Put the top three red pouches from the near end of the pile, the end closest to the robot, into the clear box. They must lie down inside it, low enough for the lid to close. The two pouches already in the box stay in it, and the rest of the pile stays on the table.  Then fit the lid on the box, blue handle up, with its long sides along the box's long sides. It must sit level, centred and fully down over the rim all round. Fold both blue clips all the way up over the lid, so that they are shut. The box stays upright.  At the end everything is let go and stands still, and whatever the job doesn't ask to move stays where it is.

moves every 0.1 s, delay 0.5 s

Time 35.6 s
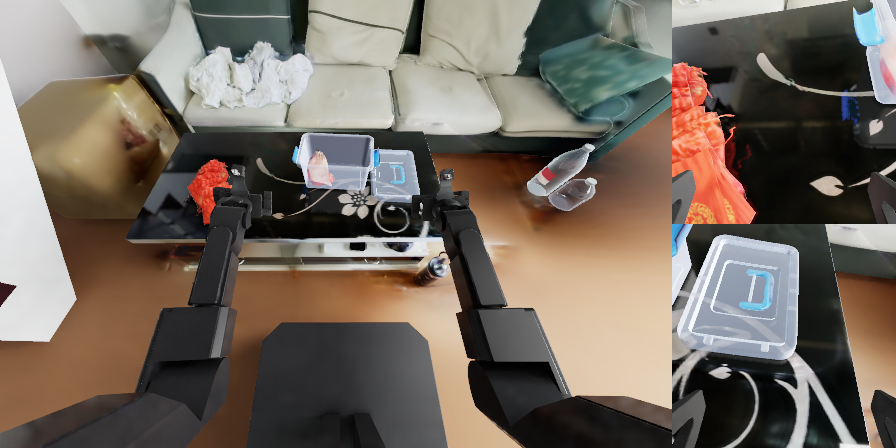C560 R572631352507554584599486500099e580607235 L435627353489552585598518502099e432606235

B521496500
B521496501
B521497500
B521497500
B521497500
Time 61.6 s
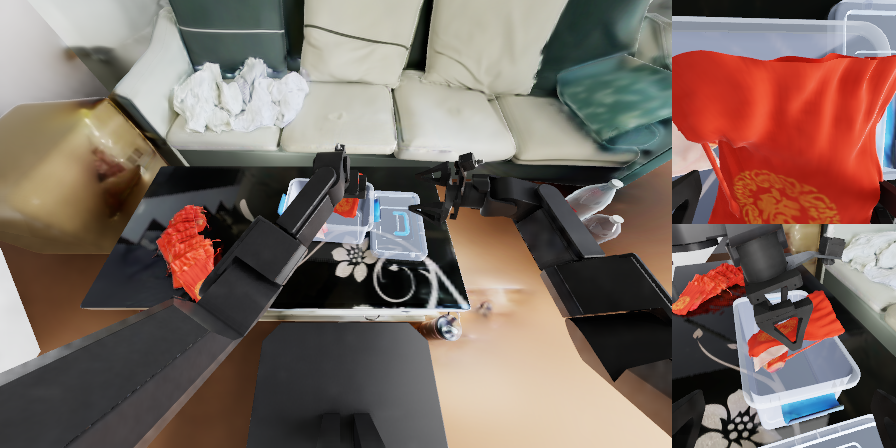C559 R546601334410529531533500594099e614584251 L507626350518595526598485486092e451592277

L501501498
L501501498
hold
hold
hold
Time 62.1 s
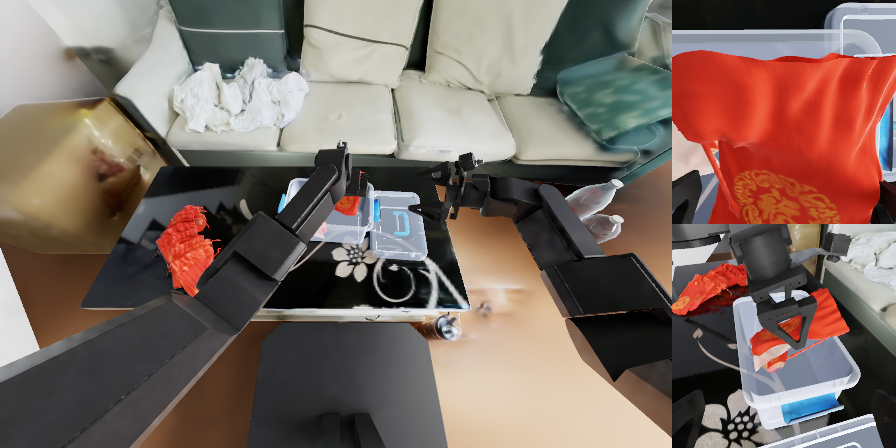C559 R546601334410529531533500594099e614584251 L507626351518595526598485486092e450591279

L499516500
L498530501499500500500
L496534498496499501500
L498538494496499500500
L501540495e503502497
L501538493497499500500e503501499
L500538493497501502500
L503535495
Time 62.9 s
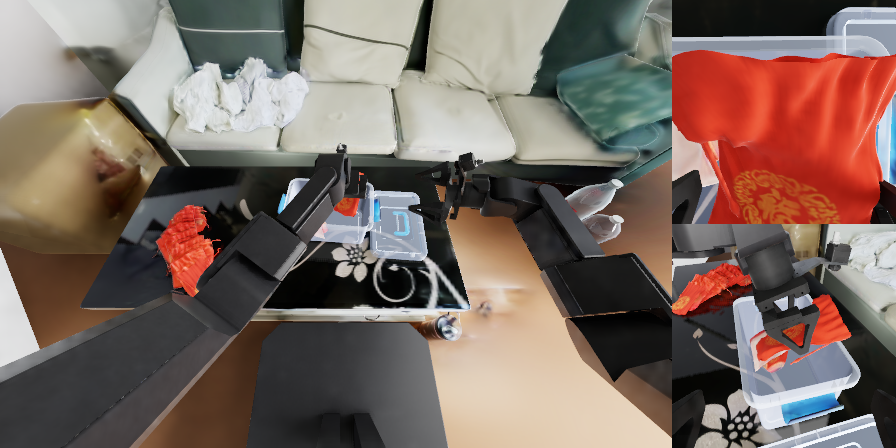C559 R546601334410529531533500594099e614584251 L505633353517595527598486486092e450591279

L503533495
L507520495
L509514496
L508514498
L508515497
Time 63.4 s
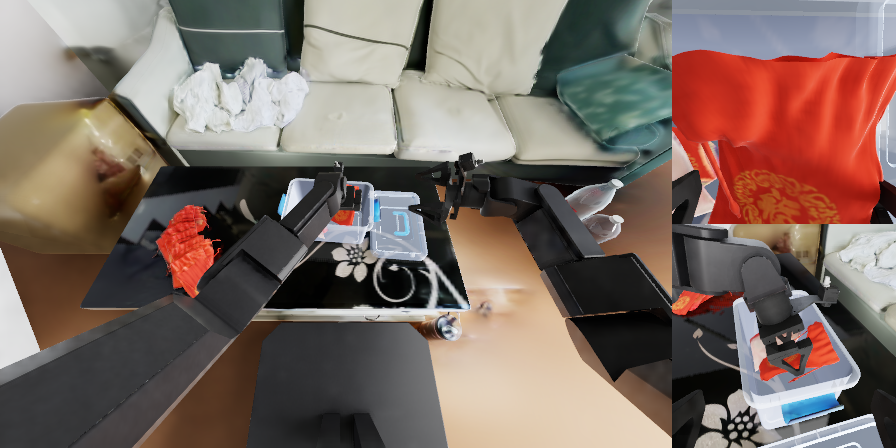C559 R546601334410529531533500594099e614584251 L503649353517595526598486487092e451591278

L508513497
L508509498
L508506500
L508504501
L508503502
